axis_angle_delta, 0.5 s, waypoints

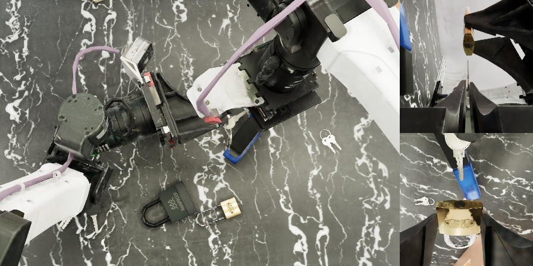R 352 -118 146, -12 23 -97, 91 41 -2, 47. L 332 -36 136, 27 -96 -1, 1 -1 100, 1. Camera 160 10 750, 24 -3 -97, -10 -100 1

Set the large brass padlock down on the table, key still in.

right position: 0.0 0.0 0.3; rotation: 0.67 -0.32 0.67 0.3; gripper: 0.0
left position: 0.1 -0.4 -0.1; rotation: 0.40 0.77 -0.49 0.7; gripper: 0.0
